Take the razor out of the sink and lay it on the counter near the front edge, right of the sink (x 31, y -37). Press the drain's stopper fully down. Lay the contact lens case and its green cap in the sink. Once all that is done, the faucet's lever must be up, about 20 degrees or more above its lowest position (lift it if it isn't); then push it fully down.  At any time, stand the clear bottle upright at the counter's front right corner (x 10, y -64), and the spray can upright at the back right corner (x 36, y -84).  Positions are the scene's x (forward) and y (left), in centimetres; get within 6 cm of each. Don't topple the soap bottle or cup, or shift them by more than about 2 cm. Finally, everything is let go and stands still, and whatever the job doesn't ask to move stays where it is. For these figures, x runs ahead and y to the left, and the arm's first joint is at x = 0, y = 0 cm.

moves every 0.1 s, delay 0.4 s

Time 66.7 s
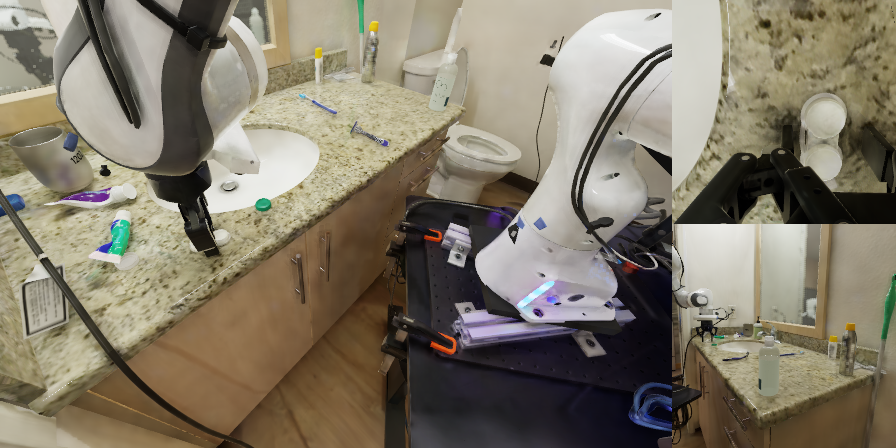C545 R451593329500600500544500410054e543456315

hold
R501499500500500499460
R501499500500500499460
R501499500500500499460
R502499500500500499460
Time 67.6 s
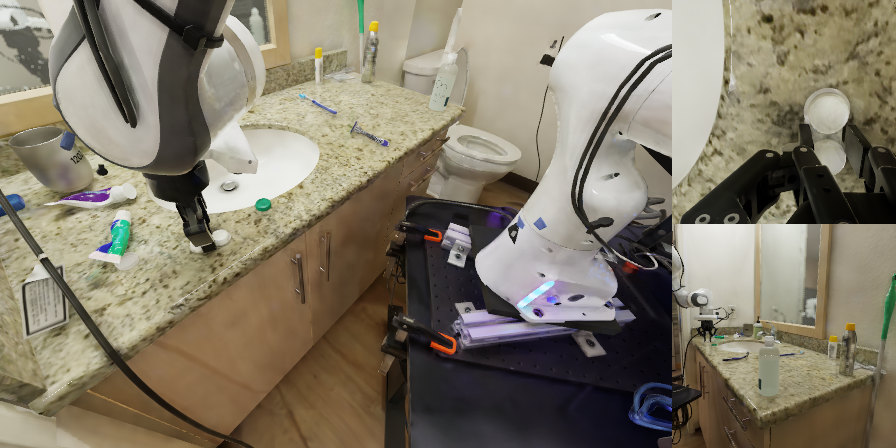C545 R450593329500600500544500410030e543456315

R491464526500507501490
R488458539500513502490
R489468546500520503490
R490481548500525504490
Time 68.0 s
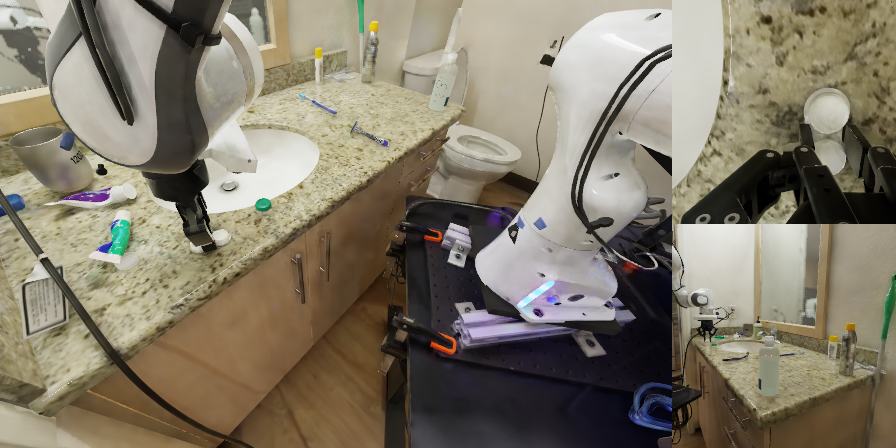C545 R450592329501600500544500410029e543456315

R491497545500527504490
R489507542499528504490
R489509531500522504490
R483516532501520504490
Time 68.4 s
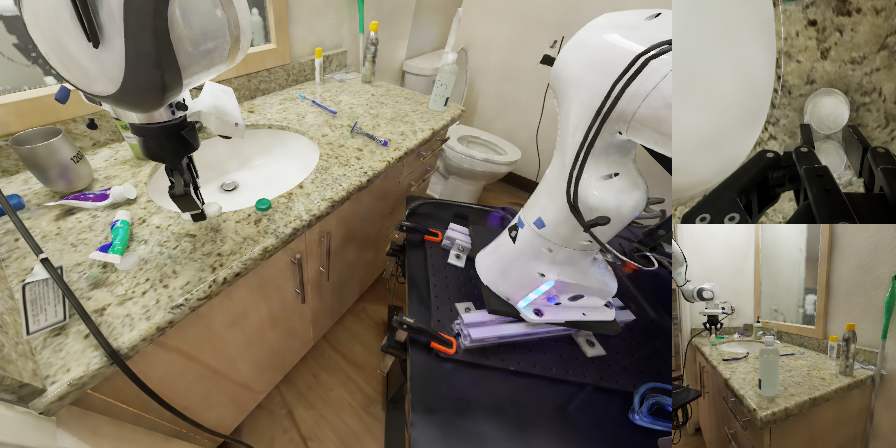C545 R446583340498600500533500406029e544454318

R479521533502518504490
R476525537502519505490
R480520530502514504490
R479524529502512503490
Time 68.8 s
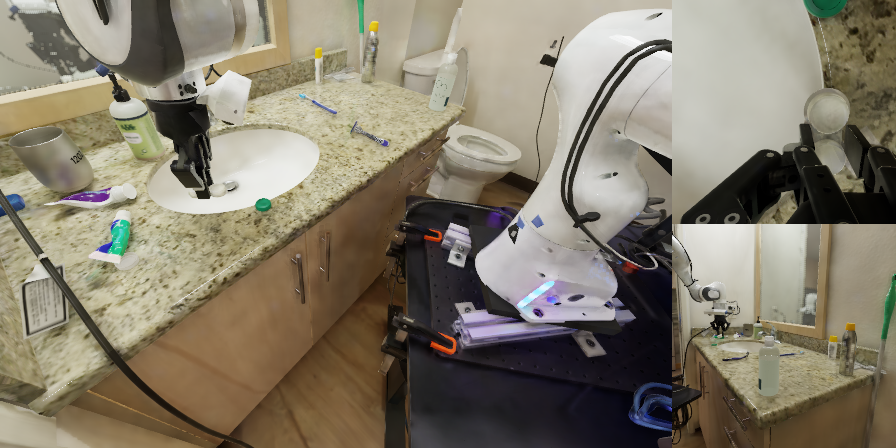C545 R444583352496600498511499401029e542456321

R476527527502510503490
R472531529502509503490
R476527525502508503490
R475530526502507503490
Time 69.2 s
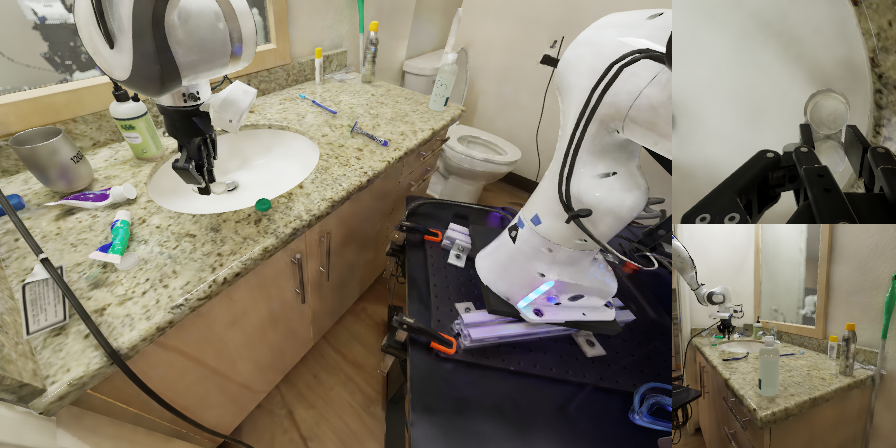C545 R441588360494600499498499400029e537459322

R474532527501506503490
R471534529501505503490
R475529524501504503490
R475532524501503503490
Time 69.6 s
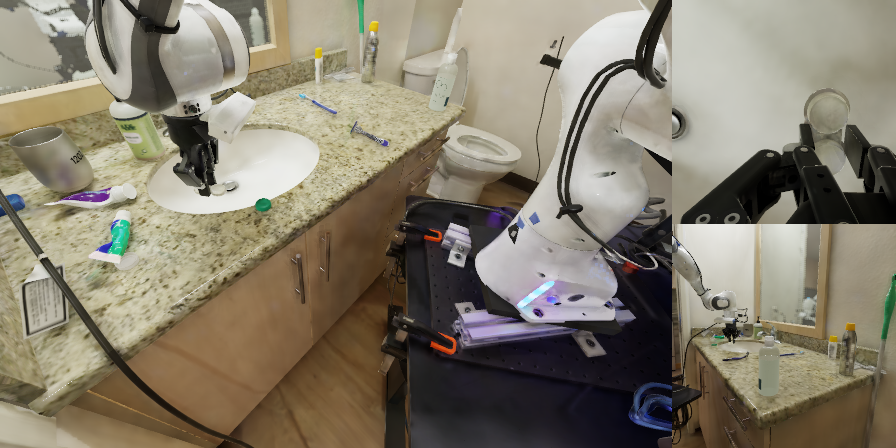C545 R436596368494600500491499400029e530467324

R475533523501503503490
R475534522501502503490
R477532521502502503490
R480530517502501503490
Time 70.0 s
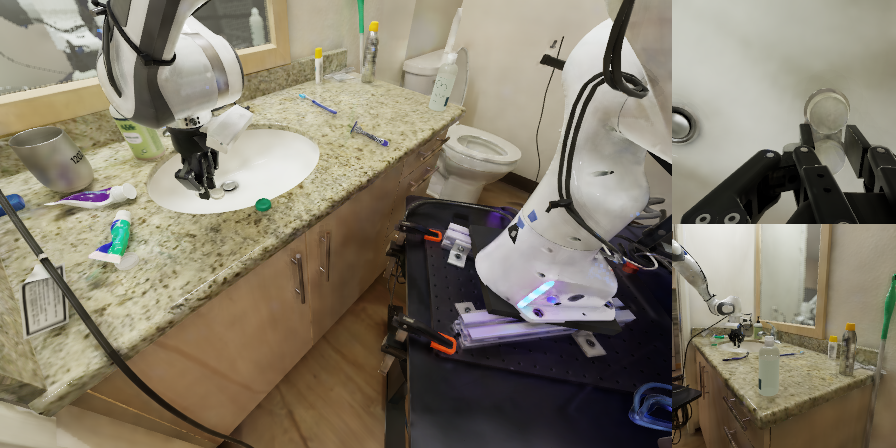C545 R431604375493600500486499401029e523475327

R483526512501501503490e489525513
R485521508501501503490
R487517507501501503490
R489514507502501503490
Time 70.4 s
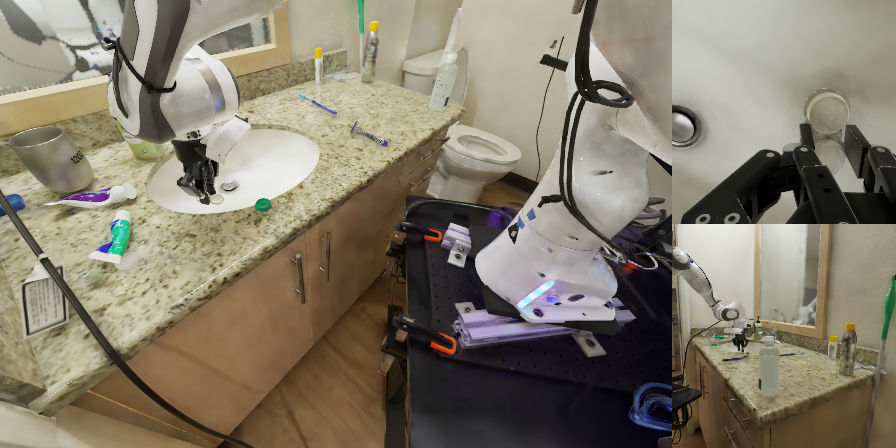C545 R427613380493600500484499401029e518483331

R490512506502501503490
R491509505502501503490
R492508505502501503490
R492508504502501503490
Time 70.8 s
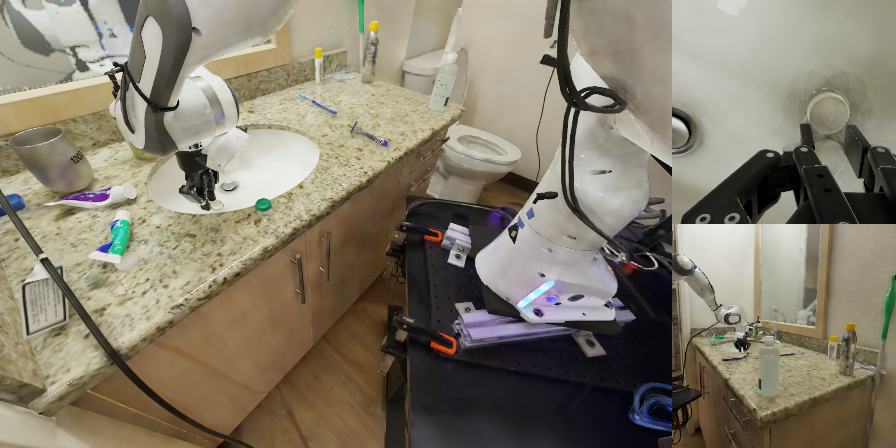C545 R425619382493600500483499401029e516489333

R493508504501501503490
R493508504501501503490
R493506504501501503490
R494504504502501503490
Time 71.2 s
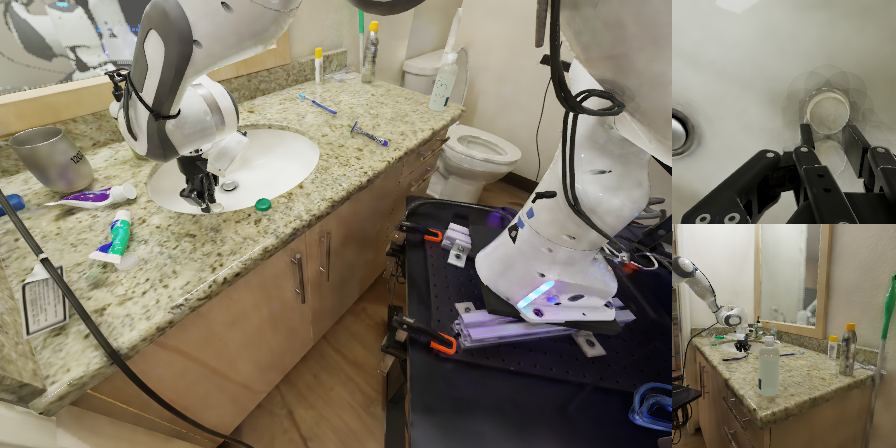C545 R424622382493600500484499401029e515491334

R494503504502501503490
R494502503502501503490
R494501503501501503490
R496501502
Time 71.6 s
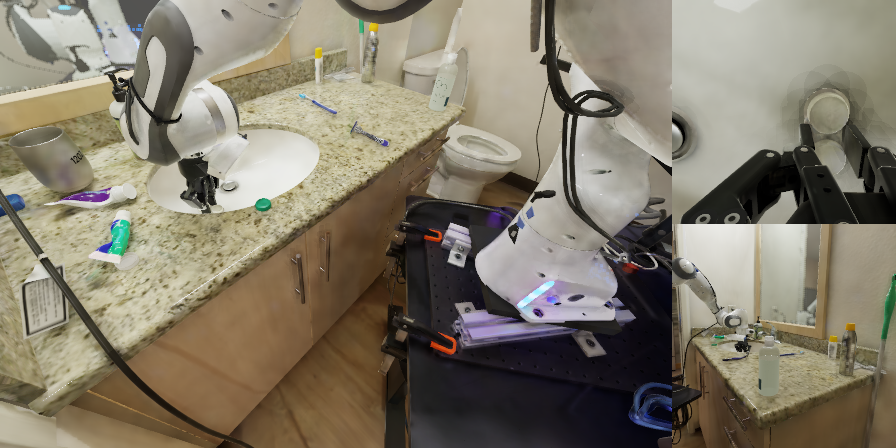C545 R424624382493600500484499401029e514493334

R498501502
hold
hold
hold
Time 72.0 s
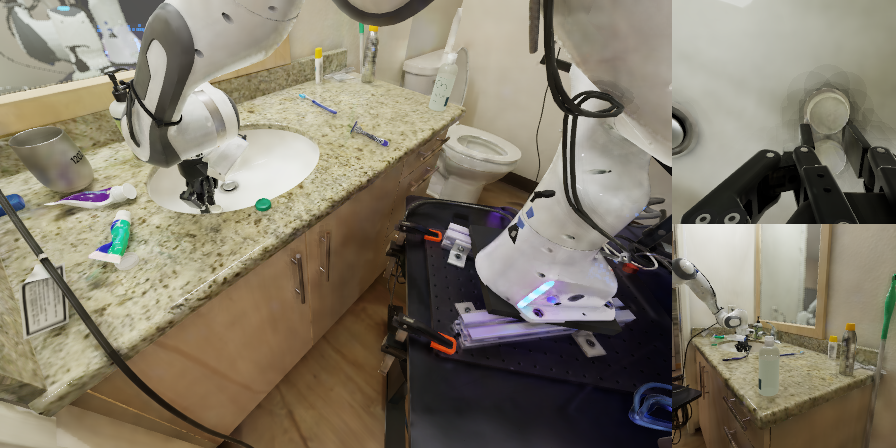C545 R423624383491600501484500401029e514493335

hold
hold
hold
hold
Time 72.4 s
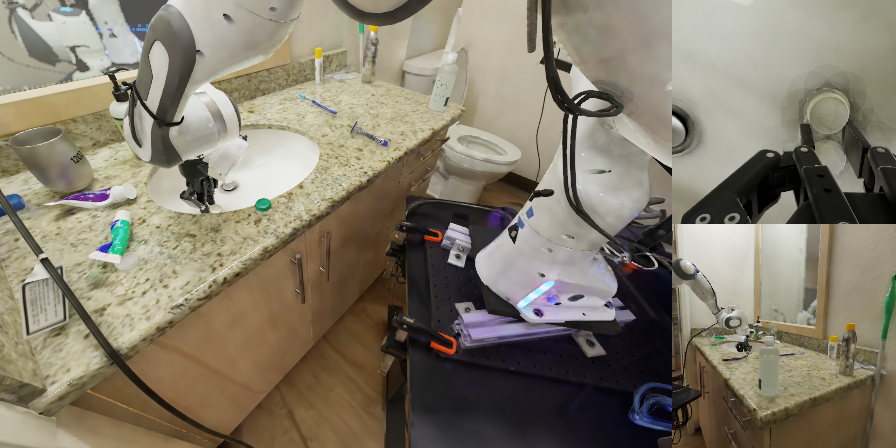C545 R422624383490599501483500401029e514493335

R500499499500501500521
R500499499500501500521
R500499500500500500521
R500499500501500499513
R502486499
R503473499
R508452498501501499500
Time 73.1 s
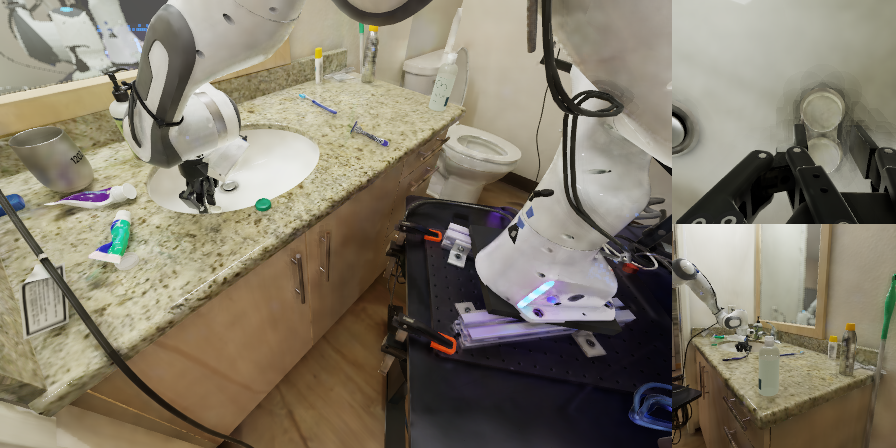C545 R422624383490599501483499401042e514493335

R513434497500502499500
R527426489499508498500
R539424482499514497500
R540445482499512496500
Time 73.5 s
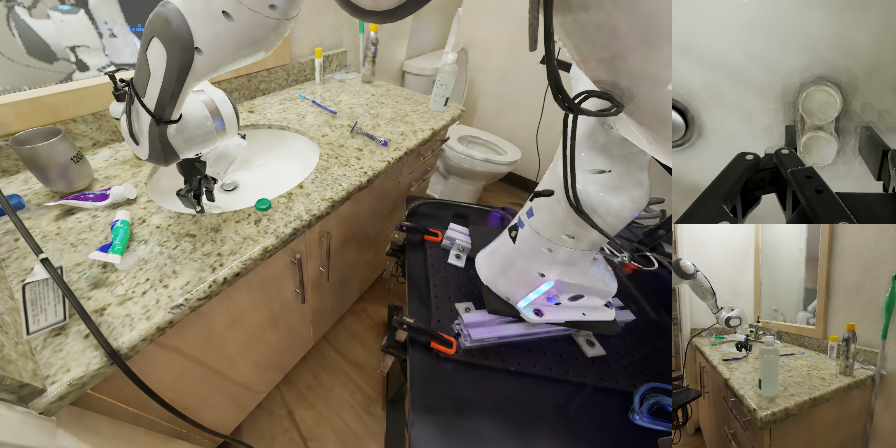C545 R422623383489599501483500401050e514493335

R546454477499515495500
R549461476499518495500
R554462474499522495500
R557459471499524496500
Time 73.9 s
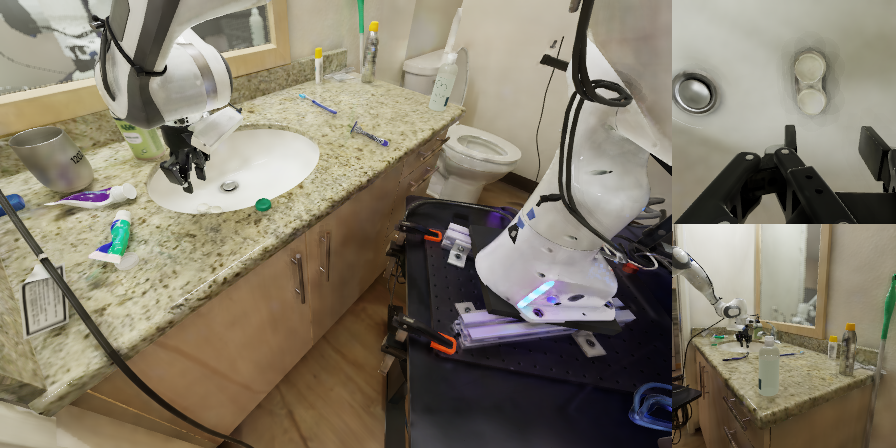C545 R421603383486599503474500403050e520481331

R559462469499523497500
R561466468499522497500e554451489
R556474472498518498500e550458495
R555479472499517499500
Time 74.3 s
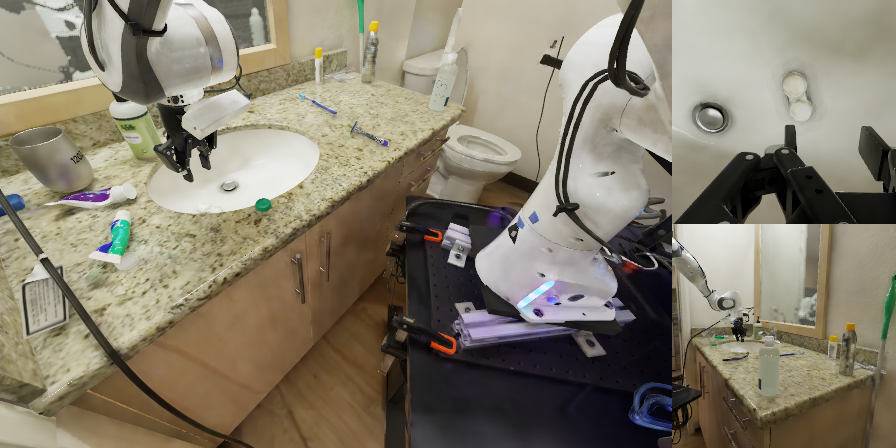C545 R429592378488599506456500410050e527470324

R555482473499517500500
R555484471500517500500
R555486469499516500500
R552487469499515500500
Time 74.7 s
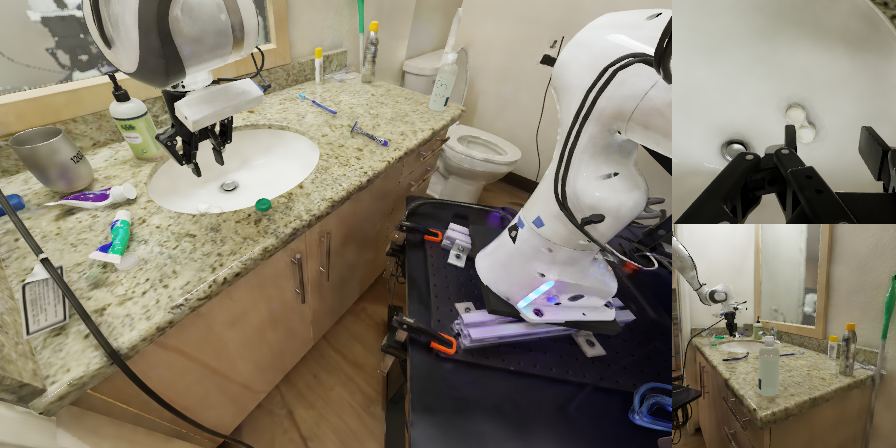C545 R440583370491599508438500422050e538459319

R548488473498513500500
R542490477498511500500
R534492482498508501500
R529493485498506501500
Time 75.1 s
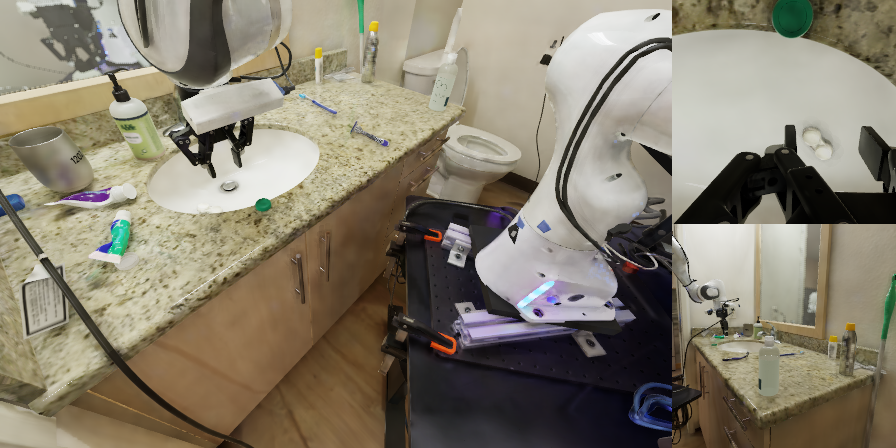C545 R452579363493599511425502434050e549452318

R525494487498505501500
R523495489498504500500
R521495490498504500500
R520496491498503500500
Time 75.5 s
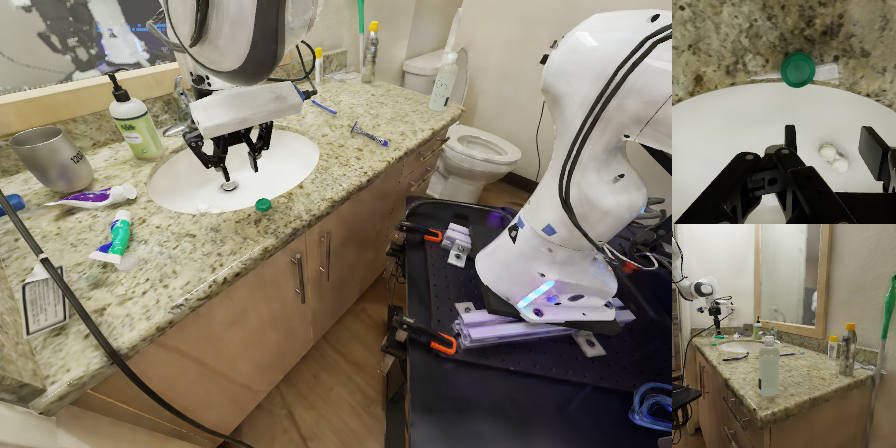C545 R460577357494599511418502443050e558447320

R519496491499503500500
R519496491499503500500
R517497492
R515497493
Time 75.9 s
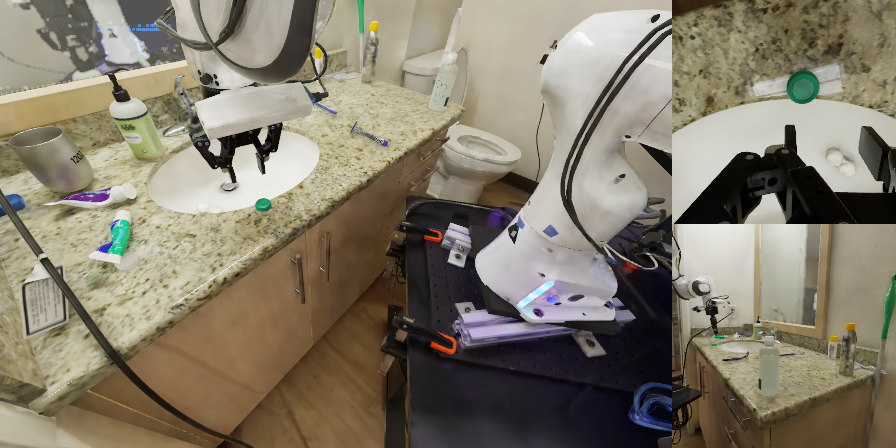C545 R464576355494599511415501447050e563445323

R513498495
R511498497
R510499498
R510499498
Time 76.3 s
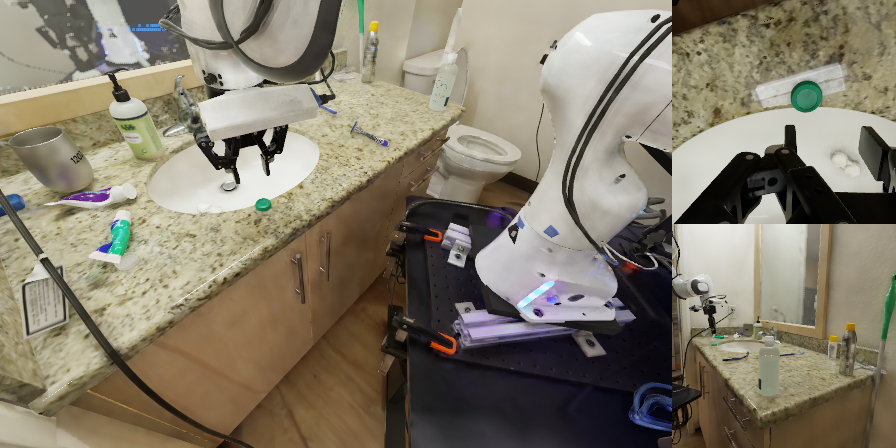C545 R466575353494599512413500450050e566444325

R509499498
R507499498
R504499498
hold
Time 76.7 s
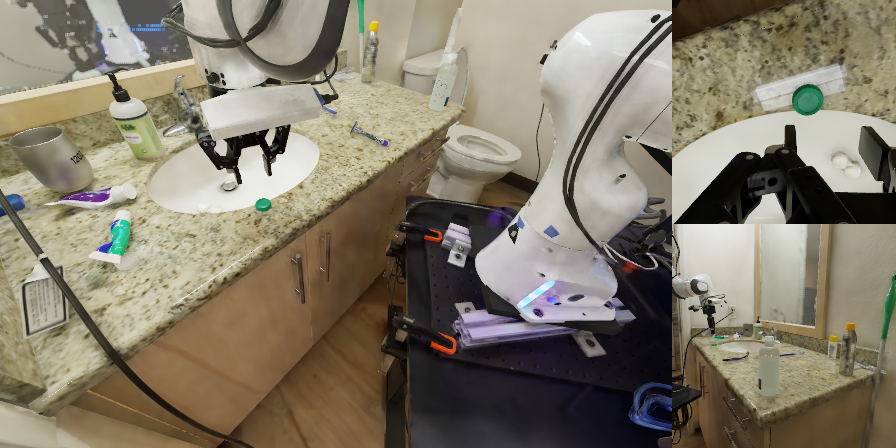C545 R467575353494599511413500450050e567444326

hold
hold
hold
hold
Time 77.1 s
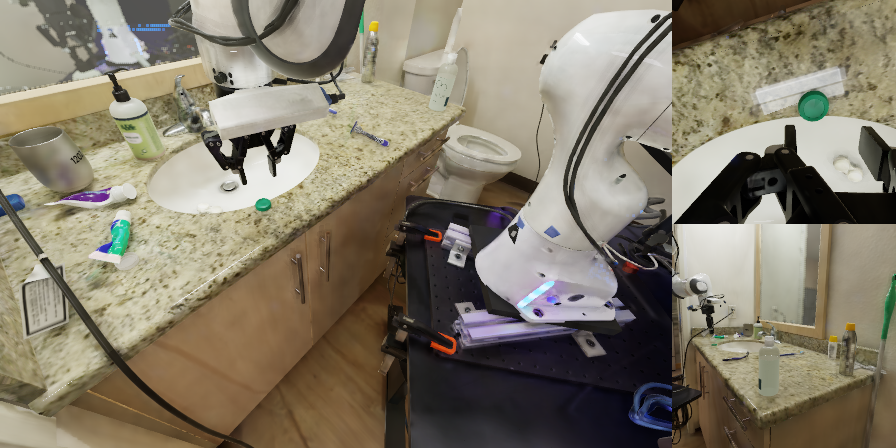C545 R469575352494599510414500450050e569443328

R499501502
R499501502
R499501502
R499500502
R499500502
R498500502
R498500502
R498508503
R498517503
R497527504
R495532504
R494533504
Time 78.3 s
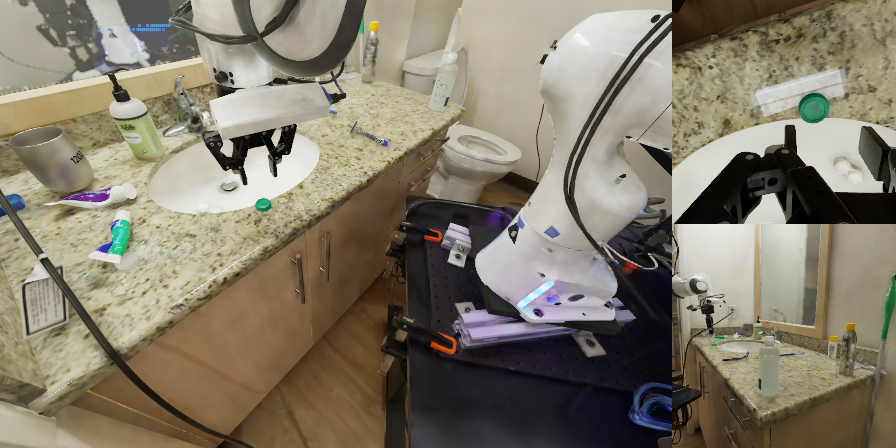C545 R470575352494599510414500450050e569443328

R494528505
R494524506
R494519506
R494515505500498503500
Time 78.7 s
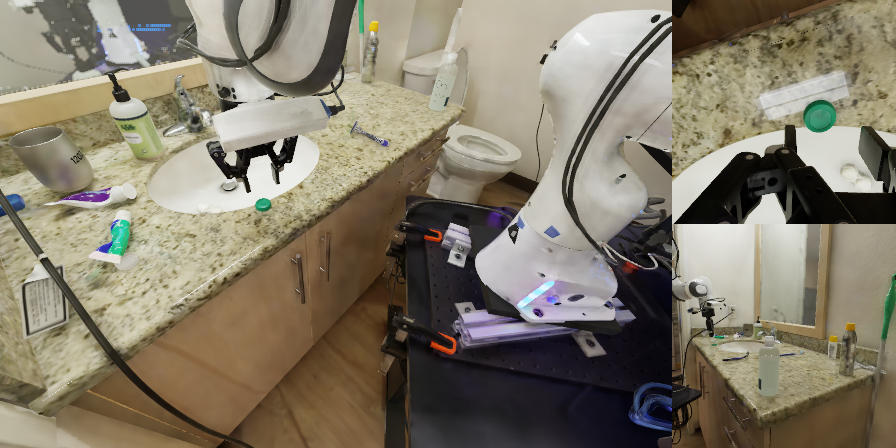C545 R470580352496599510413501451050e564444324

R494513505500498503500
R494511504499498503500
R494510503499498503500
R494509504499498502500
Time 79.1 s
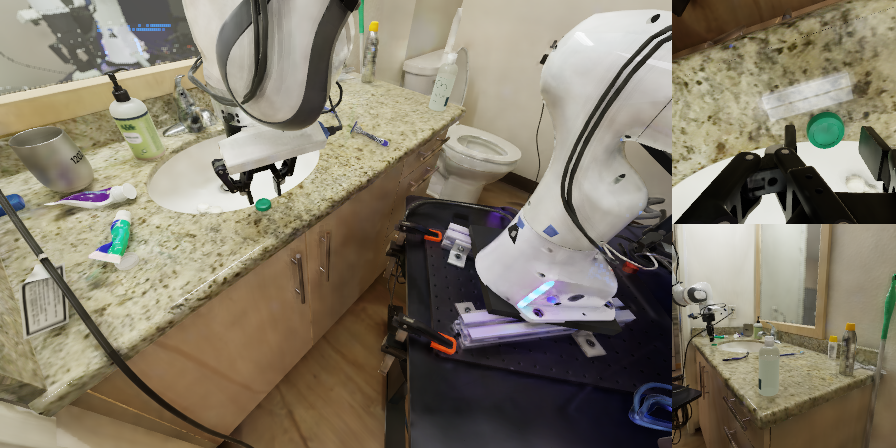C545 R470587353497599511413502451050e558447319

R494508504500498502500
R494508504500498503500
R495506503500498503500
R495505503500498503500
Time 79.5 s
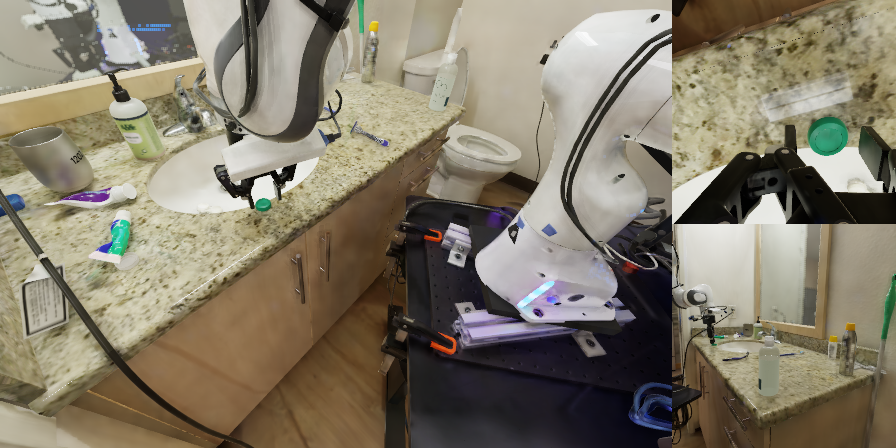C545 R470590353497599511413502451050e555448318

R495503503499498503500
R495502502499499503500
R495502503499499503500
R496502503500498503500
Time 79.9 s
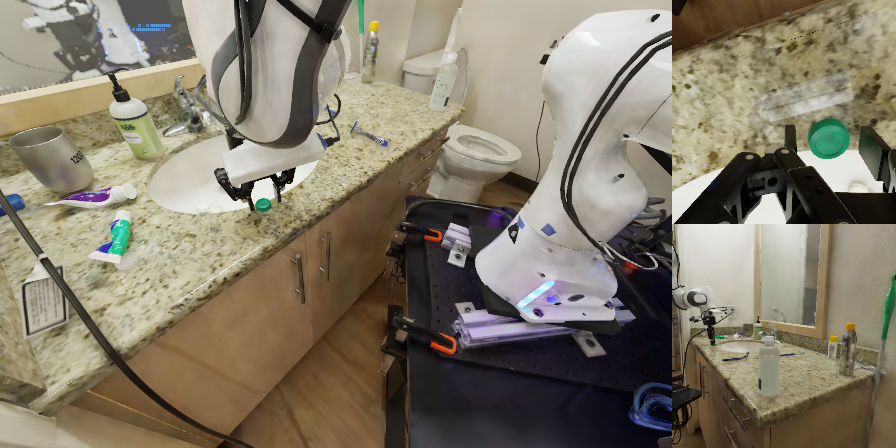C545 R470592353497599511413503451050e554449317

R497502502
R499502501
hold
hold
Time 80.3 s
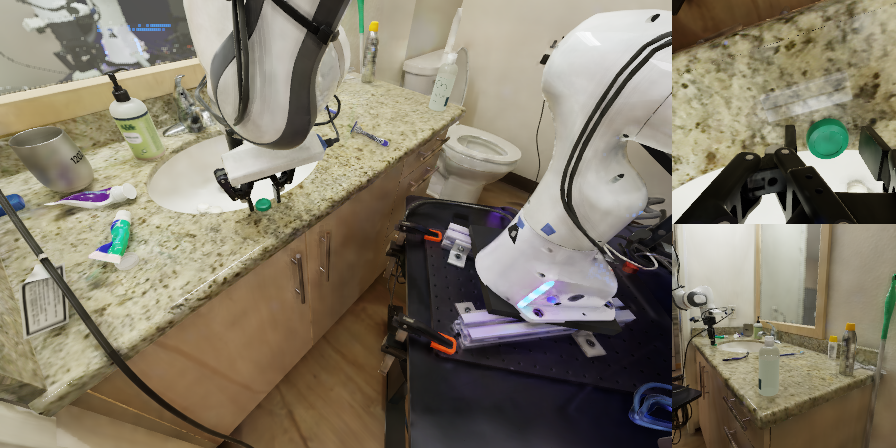C545 R469592353496599510413501451050e553449317

R502500499
R502500499
R502500499
hold
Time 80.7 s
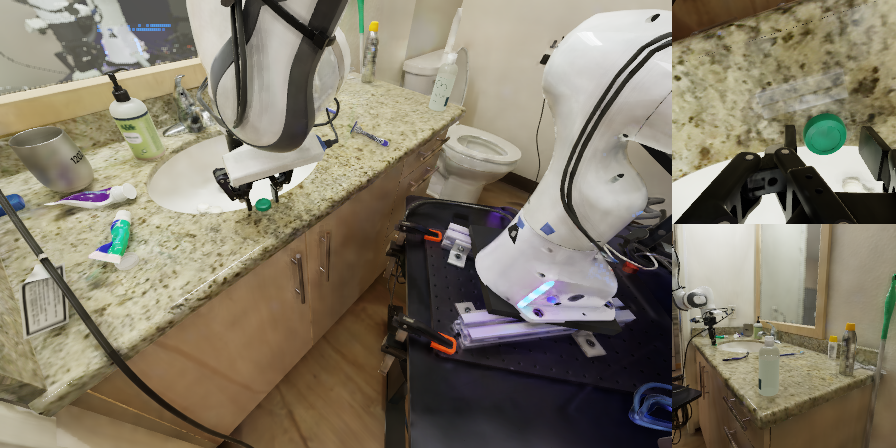C545 R468592354494599511414500450050e552450317

hold
hold
hold
hold
R500498499499500500460
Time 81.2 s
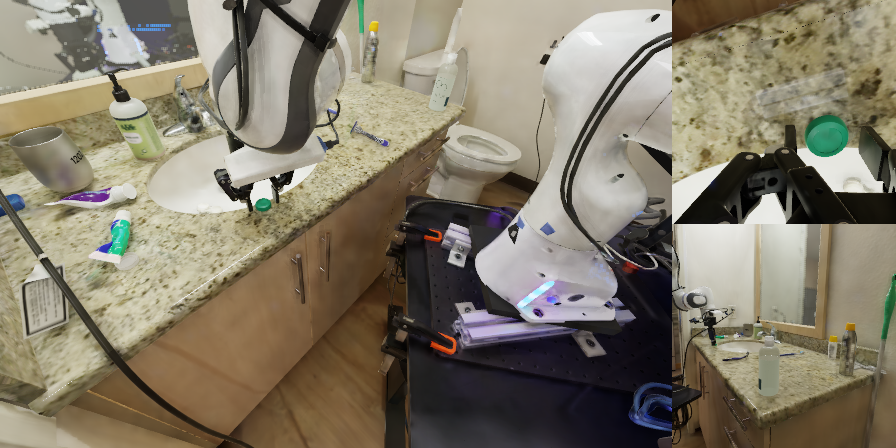C545 R468593354494599511414500450050e552450317

R500497499499500500460
R500497499499500500460
R500497499499500500464
R500497499499500500469
R500497499499500500469
R498484503499500500469
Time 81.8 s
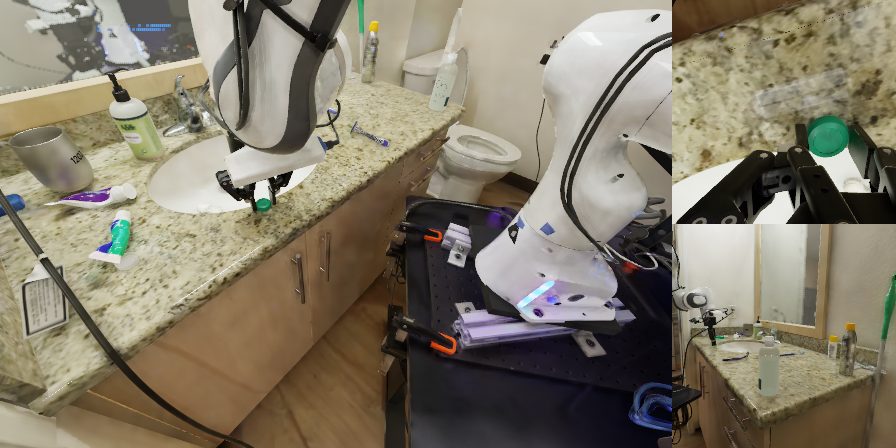C545 R468593354494599511414500450034e552450317

R496472508
R491468520
R487468530499498498490
R484472535500497497490
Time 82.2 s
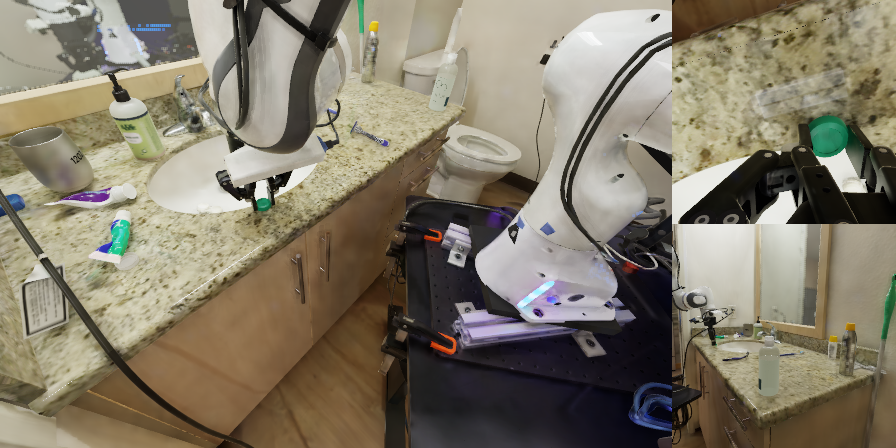C545 R468592354494599511414500450031e553449317

R482487541501496497490
R480500543501496497490
R478513544501496496490
R482517533502497495490
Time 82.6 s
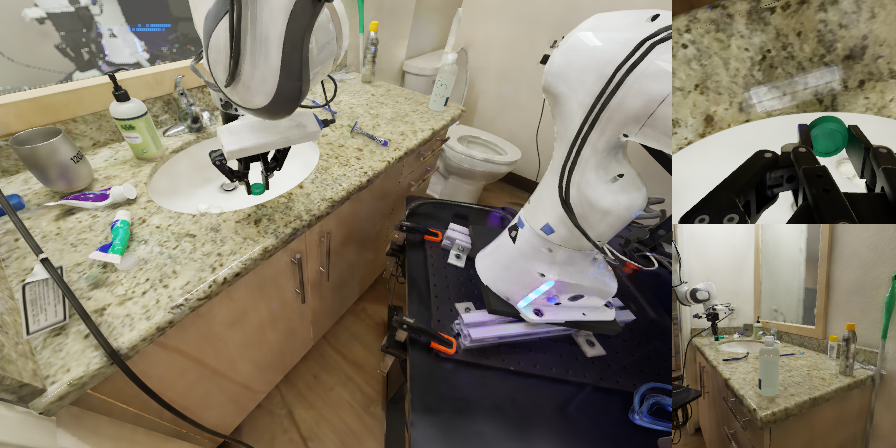C545 R465584359492599509414497449031e556448320

R480526531502497495490
R477531529502498495490
R474536533501498496490
R479531528502498496490
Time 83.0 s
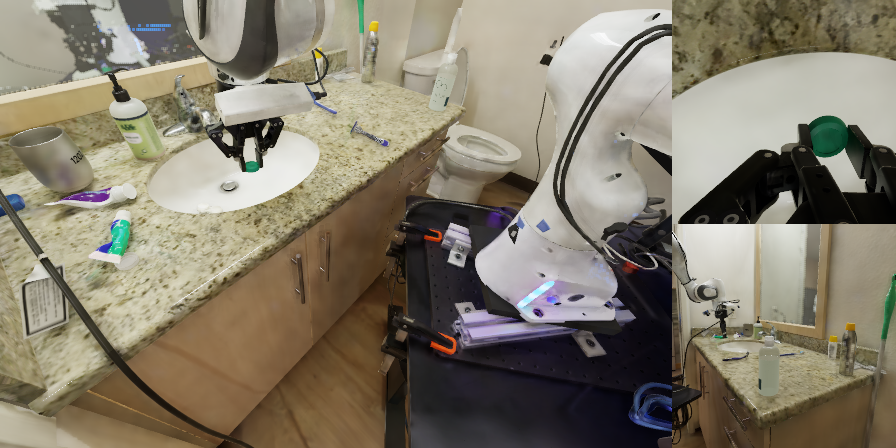C545 R461581371490599507416496446031e553449323

R479535528501498496490
R478538526501499496490
R475542527501499496490
R479536522501499496490
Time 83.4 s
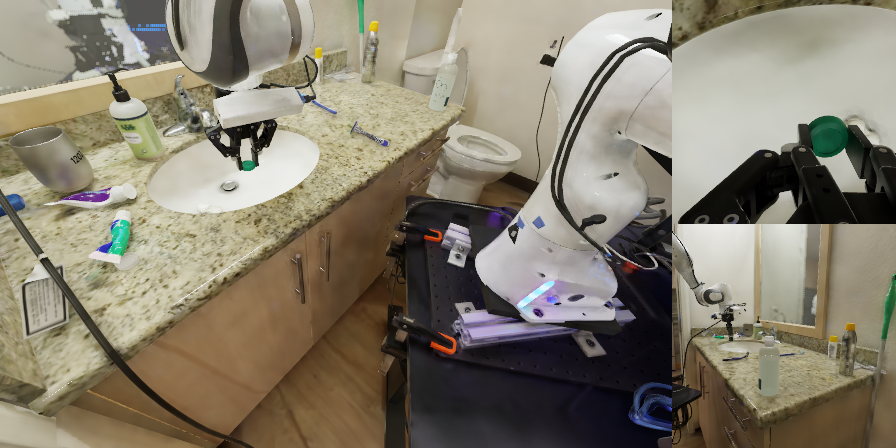C545 R456586379491599508417497444031e544454323

R479539523501499496490
R477542523500499497490
R475545525
R480539520
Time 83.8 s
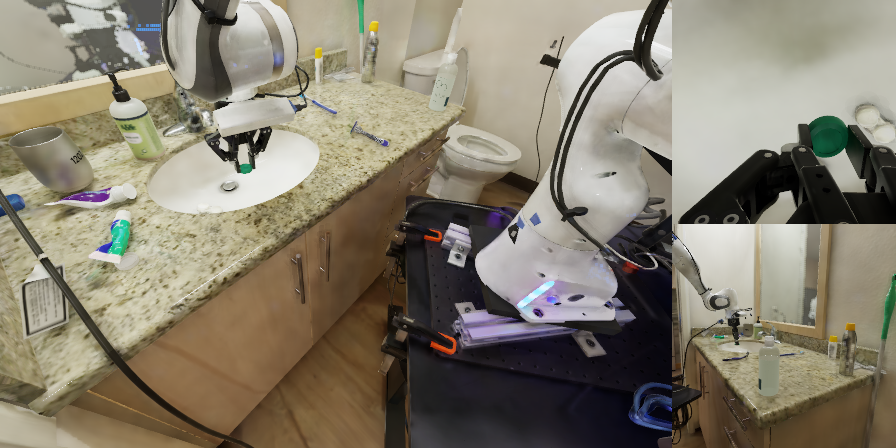C545 R452594386492599508417498444031e535461325

R481543520500499497490
R481544518500499497490
R480545517499499497490e475542519
R482543516e477541519
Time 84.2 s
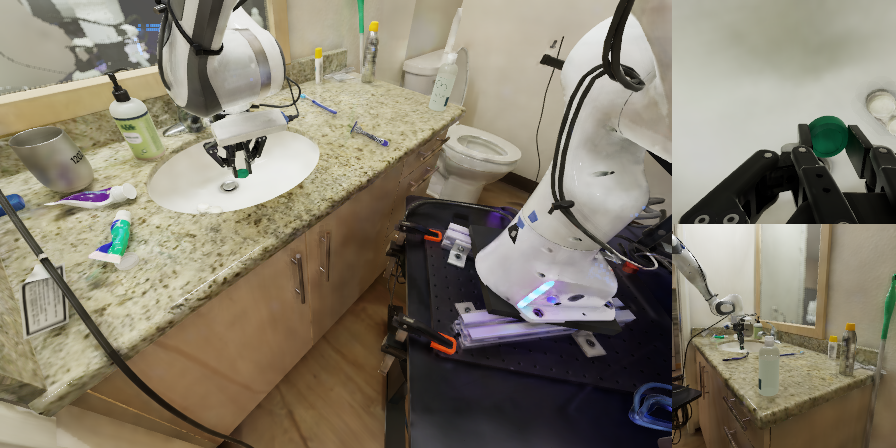C545 R447602393492599509418498443031e528469329

R486541513
R490537510
R492533506
R493530503
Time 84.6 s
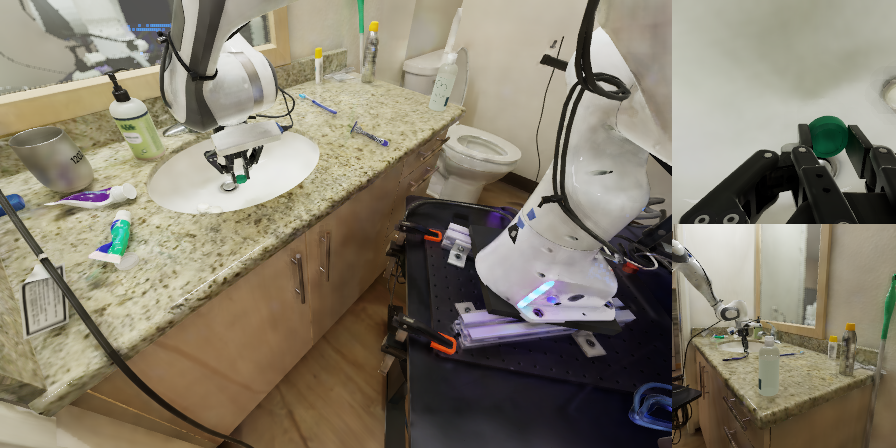C545 R442611398492599509418499443031e522477333

R494527501
R495525501
R497522500
R497521500
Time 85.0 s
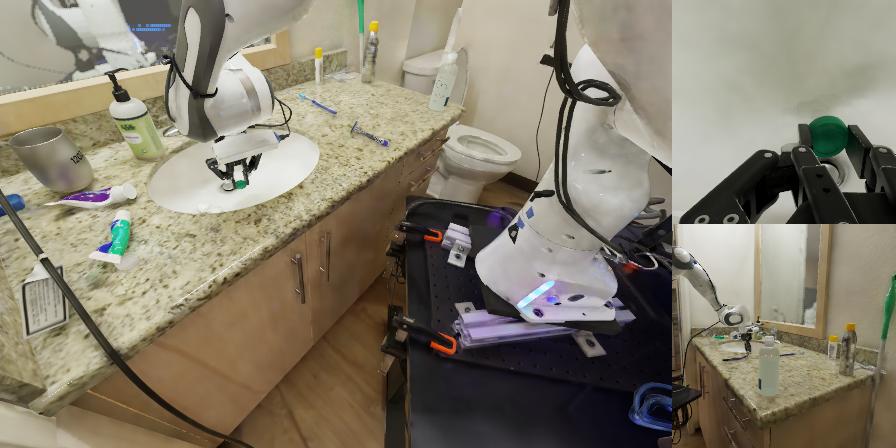C545 R440618401493599508418499443031e519484336

R498521500
R498521500
R498521500
R498520499
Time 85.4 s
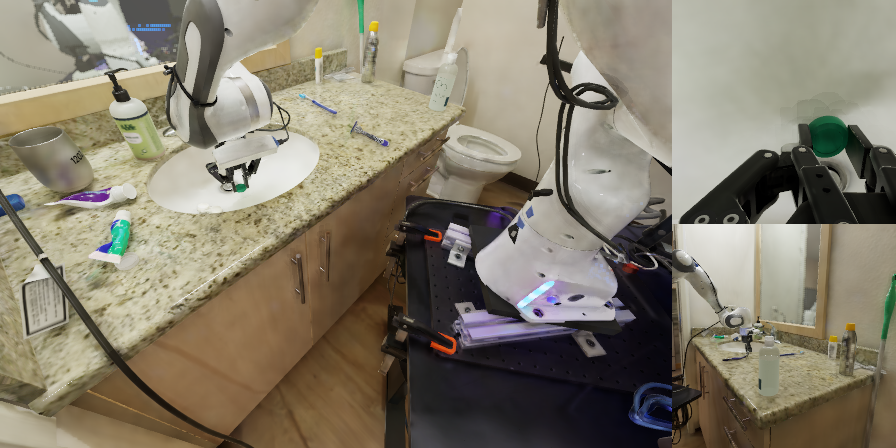C545 R439621402493599508418499443031e517487337

R498518499
R498516499
R498515499
R498515499
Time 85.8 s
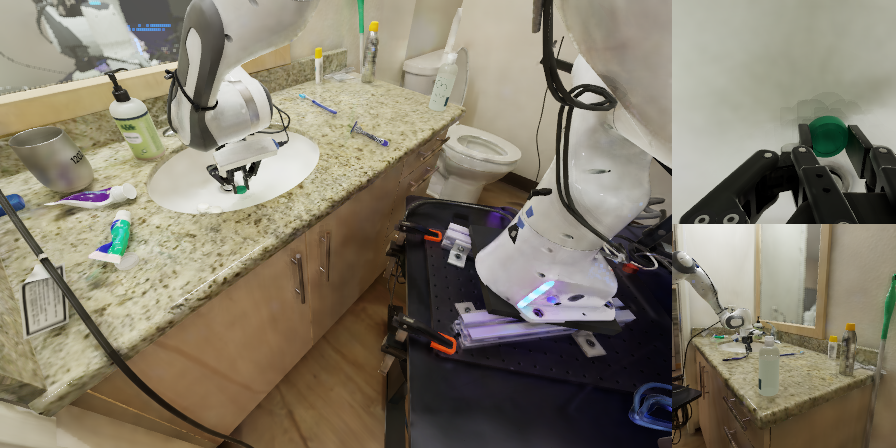C545 R439622402494599508418499443031e517488338

R499514499
R499510500
R499505500
hold
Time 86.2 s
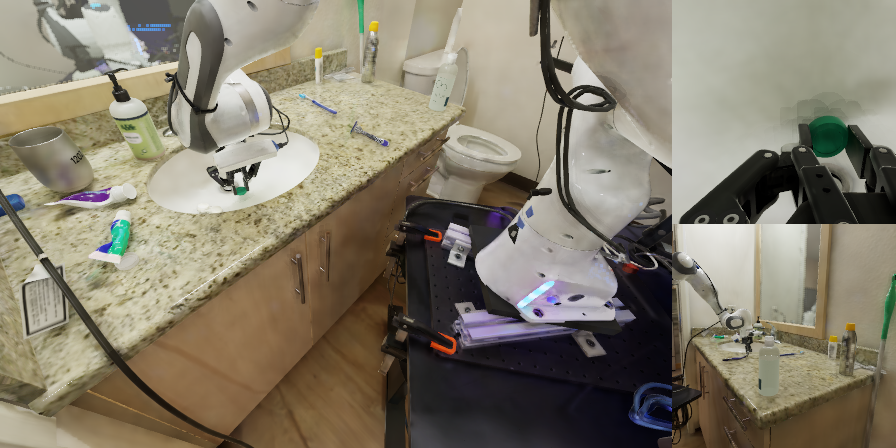C545 R439623402494599508418499443031e517489338

R500498500
R501498500
R502498499
R502498499
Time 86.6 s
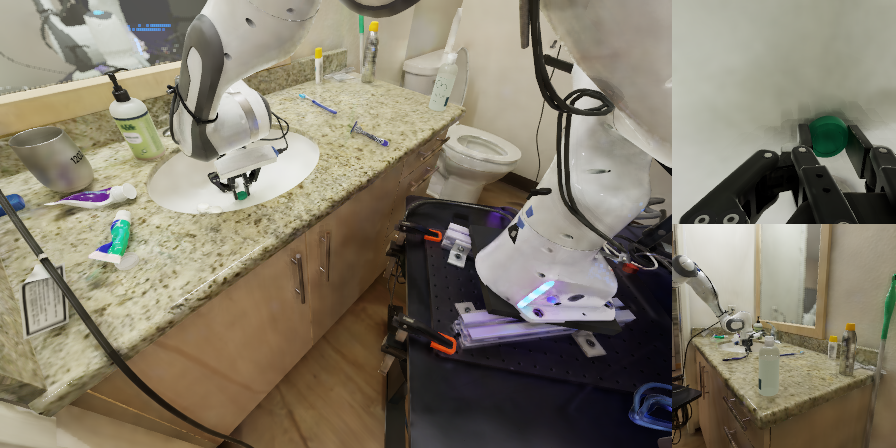C545 R439627402495600508418500443031e515492338

R502498498
R502498498
R502498498
R502498498
R502498498
R502498498500500500519
R502497498500500500519
R502497498500500500519
R502497498500500500511
R503484497
